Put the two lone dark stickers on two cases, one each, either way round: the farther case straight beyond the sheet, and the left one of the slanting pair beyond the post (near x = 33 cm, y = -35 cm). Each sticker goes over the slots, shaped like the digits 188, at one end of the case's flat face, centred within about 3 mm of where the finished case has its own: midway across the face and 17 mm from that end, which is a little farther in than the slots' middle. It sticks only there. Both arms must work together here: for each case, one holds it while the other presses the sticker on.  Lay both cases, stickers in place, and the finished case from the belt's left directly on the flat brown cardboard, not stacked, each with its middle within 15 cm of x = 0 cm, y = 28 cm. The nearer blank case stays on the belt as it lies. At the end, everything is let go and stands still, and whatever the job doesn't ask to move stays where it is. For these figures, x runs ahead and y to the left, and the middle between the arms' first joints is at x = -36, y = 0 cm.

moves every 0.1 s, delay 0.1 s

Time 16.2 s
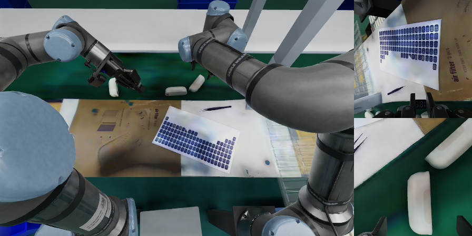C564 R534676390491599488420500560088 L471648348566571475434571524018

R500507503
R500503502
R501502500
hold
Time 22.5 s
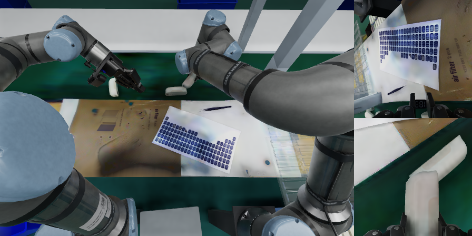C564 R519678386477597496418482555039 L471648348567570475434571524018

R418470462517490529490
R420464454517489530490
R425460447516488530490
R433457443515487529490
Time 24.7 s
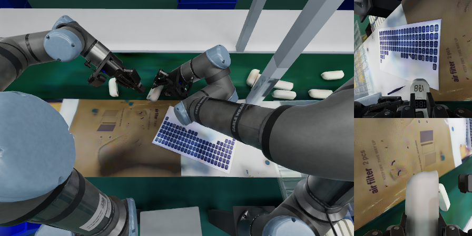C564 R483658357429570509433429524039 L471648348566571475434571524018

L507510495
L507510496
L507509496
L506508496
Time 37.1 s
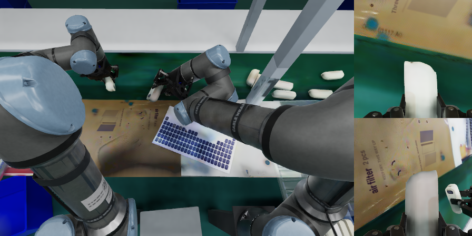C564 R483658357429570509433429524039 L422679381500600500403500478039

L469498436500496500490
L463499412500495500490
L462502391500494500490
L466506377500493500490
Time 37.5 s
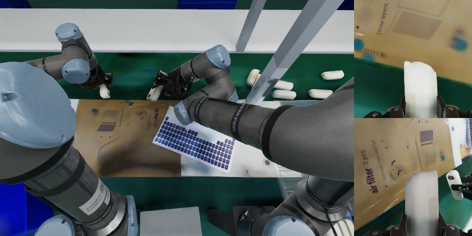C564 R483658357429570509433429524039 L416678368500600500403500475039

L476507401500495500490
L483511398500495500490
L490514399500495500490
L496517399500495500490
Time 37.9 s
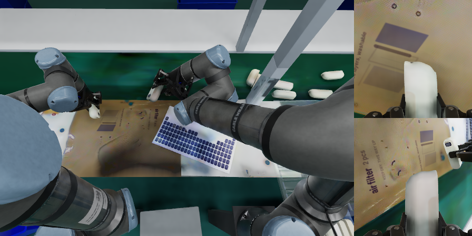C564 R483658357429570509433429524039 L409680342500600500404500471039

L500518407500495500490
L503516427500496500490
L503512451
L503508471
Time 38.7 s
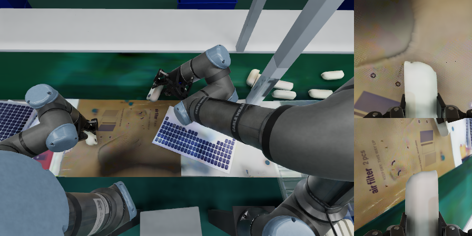C564 R483658357429570509433429524039 L410685315500600500406500466039

hold
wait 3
R497503500499500499490
R490510497496500496490
R480521493493500490490
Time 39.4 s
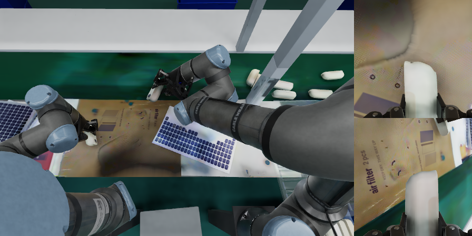C564 R483658357429570509433430524039 L410685314500600500406500466039

R469533486489499484490
R461544478486498477490
R456551469485497471490
R455554460485496466490
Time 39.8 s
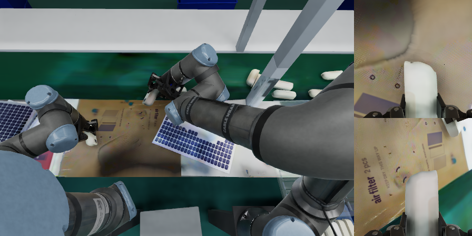C564 R475667353440580501424443530039 L410685314500600500406500466039

R458553453486495462490
R463548448488494461490
R470540447491494461490
R478531449493493464490
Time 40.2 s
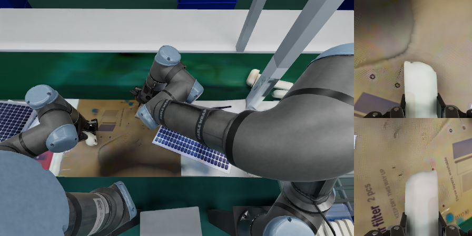C564 R466678343464593491411468532039 L409685314500600500406500466039

R484522456496494469490
R490515466497495477490
R494509478499496485490
R497505487499498491490
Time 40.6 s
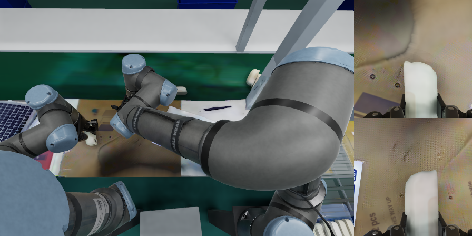C564 R462684332490598485404494528039 L409685314500600500406500466039

R498502493500499495490
R499501497
hold
hold
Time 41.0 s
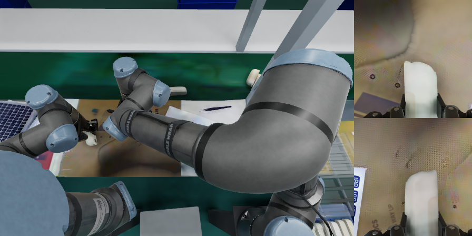C564 R462685330496599485404500527039 L409685314500600500406500466039

hold
R500504500 L500504500
R500508500 L500507500
R500511500 L500511500
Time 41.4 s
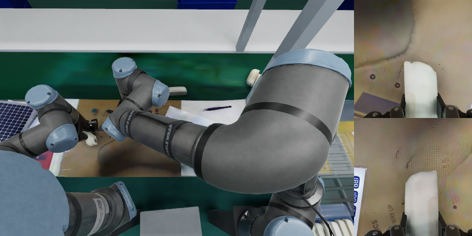C564 R461685330497599485404501527039 L409685314500600500406500466039

R500514500 L500514499
R500511500500500501519 L500512499499500500519
R500508500500500501519 L500509499499500500519
R500505500500500501519 L500505499499500500518
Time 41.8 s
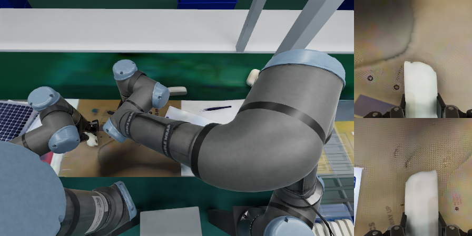C564 R461688330496599485404500527039 L409688314500600500406500466039

R501503500500500500519 L500503500500500500519
R501502500499500500514 L501502500500500500514
hold
hold
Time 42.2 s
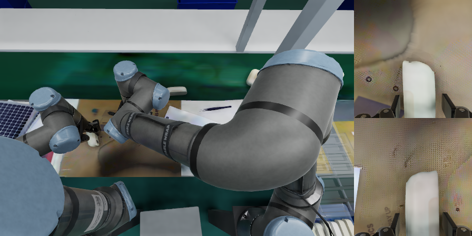C564 R461689330496599485404500527058 L409689314500600500406500466058

hold
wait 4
R500493500 L499493500
R500488500 L499487500
R500482500 L499481500
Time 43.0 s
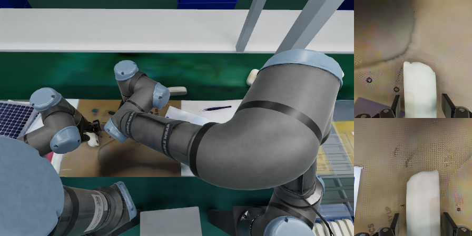C564 R462689330496599484404501527058 L410689314500600500406500466058

R499477500 L499477501
R499475500 L499476501
R499474500 L499475501
R500479500 L499480501
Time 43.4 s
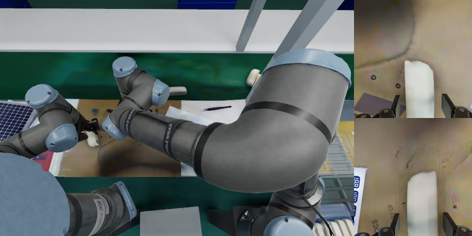C564 R461684330496599484404501527058 L410684314500600500406500466058

R500479500 L499480501
R500479500 L499479501
R500477500 L499478501
R500476500 L499476501
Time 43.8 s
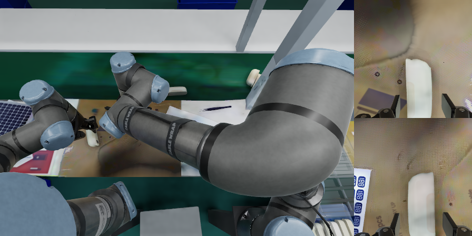C564 R462679330496599484404501527058 L410679314500600500406500466058

R500481500 L499481501
R499486500 L499486501
R499491500 L499491501
R499495500 L499495501
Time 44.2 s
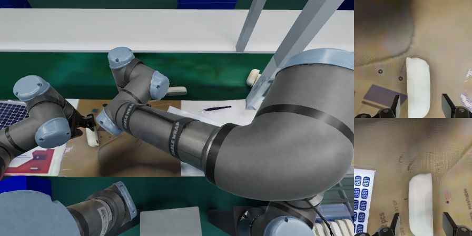C564 R461675330496599484404501527058 L410674314500600500406500466058

R500497500 L499497501
R500498500
hold
hold
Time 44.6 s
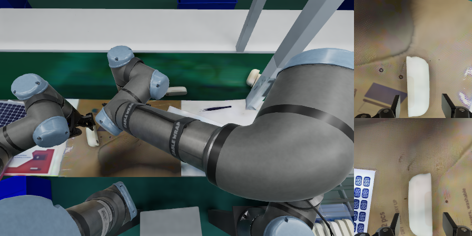C564 R461674330496599484404500527058 L410673314500600500406500466058

hold
hold
L500502499
L500502499
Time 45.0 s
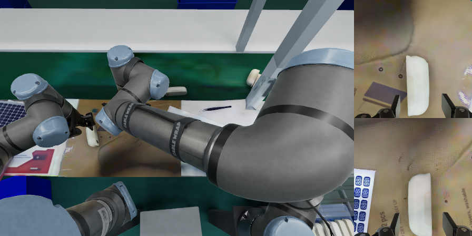C564 R461674330496599485404500527058 L409673315499600500406500466058

L501502499
hold
hold
hold
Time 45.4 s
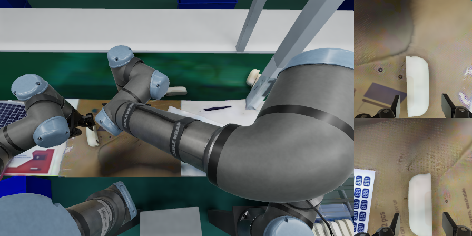C564 R461674330496599485404500527058 L410674314500600500406500466058

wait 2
R504500507
R517501527502501499500
R538502556503502498500
R567503590505504497500
R600504620506506495500
R588504602505506496500
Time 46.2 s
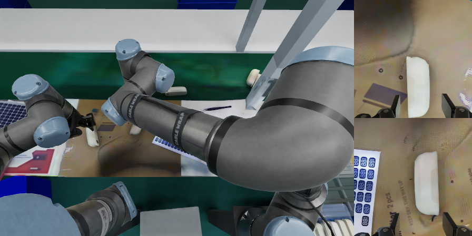C564 R472674345497599488404501529058 L410674314500600500406500466058

R568503574503504497500
R591503584503505495500
R627504601504506493500
R613504587503506494500
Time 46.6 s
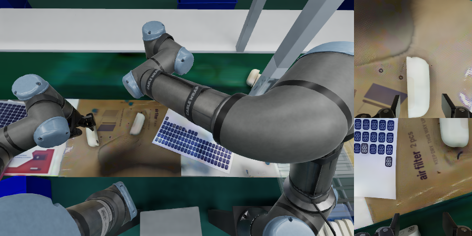C564 R492675367500600491406503533058 L410674314500600500406500466058

R589503566502504495500
R617503572502505494500
R591502553501504495500
R637503567501506493500
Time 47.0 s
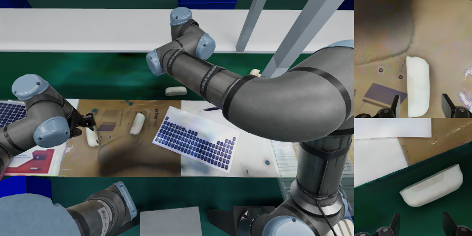C564 R515676385504600493407507537058 L410674314500600500406500466058

R611503551501505495500
R650504556500506493500
R617503541500504495500
R648503541499505493500
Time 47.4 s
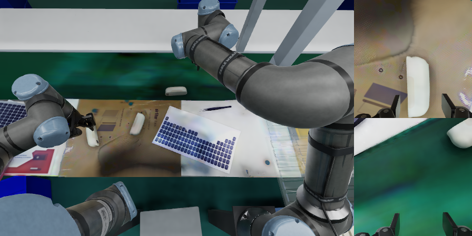C564 R544676399509599494409511541058 L410674314500600500406500466058

R614502528499504495500
R637503525498505494500
R604502516499504495500
R617503513498504495500
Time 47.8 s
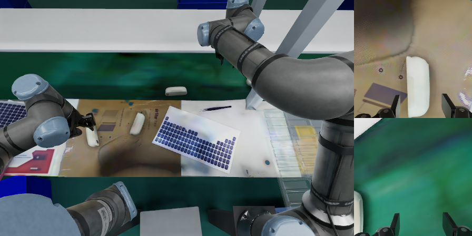C564 R575677407513599493412515544058 L410674314500600500406500466058

R614502508498504495500
R599502504498504496500
R572501502498503497500
R545501500
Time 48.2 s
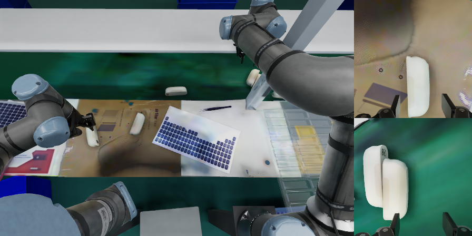C564 R601677410517598491414519547058 L410674314500600500406500466058

R524501500
R512501500
R506501500
R503500500
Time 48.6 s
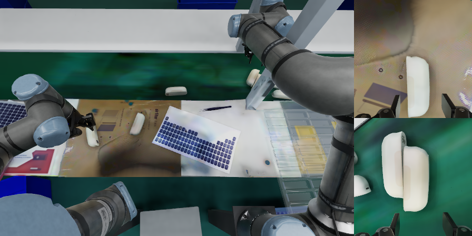C564 R609678410518598490415521548058 L410674314500600500406500466058

hold
hold
hold
hold
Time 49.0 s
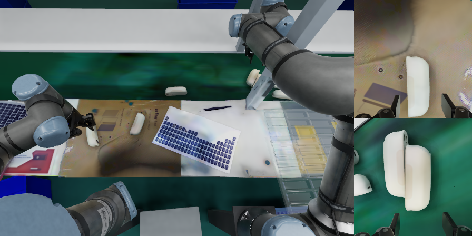C564 R610678410518598489415521548058 L410674314500600500406500466058

hold
L501500500
L504500503500498500500
L509500507500496500500
L515500513500494500500
L522500519500491500500
L529500524500488500500
L537501529500486500500
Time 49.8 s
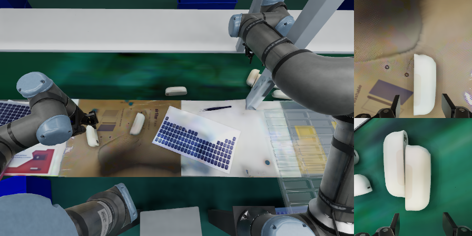C564 R610678410518598489415521548058 L413674317500600500408500461058

L545502532500483500500
L553503534500482500500
L560504535500480500500
L567505535500479500500
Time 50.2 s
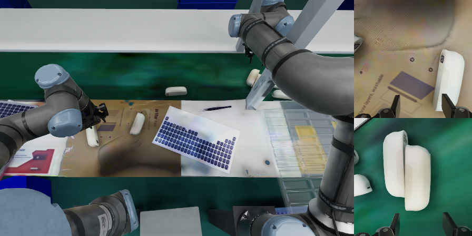C564 R610678410518598489415521548058 L423674324500600500414500450058

L574506534500477500500
L580508532500477500500
L585509529500476500500
L588511525500476500500
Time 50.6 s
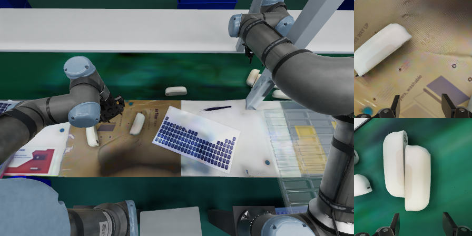C564 R610678410518598489415521548058 L439676333500600500424500435058

L591512520500476500500
L592513515500477500500
L591514510500478500500
L588514506500479500500
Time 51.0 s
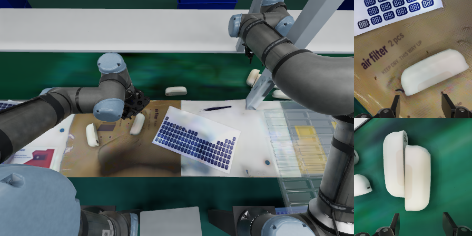C564 R610678410518598489415521548058 L463679339500600500441500420058

L584514502500481500500
L578513498500482500500
L570512496500484500500
L560511494500486500500
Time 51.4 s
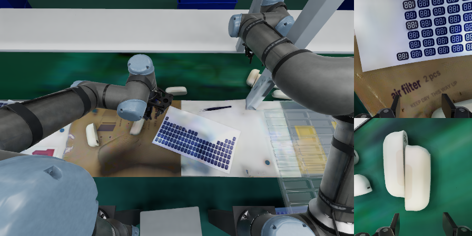C564 R610678410518598489415521548058 L480682339500600500453500412058

L548509494500489500500
L535507495500492500500
L523505497500495500500
L513503498
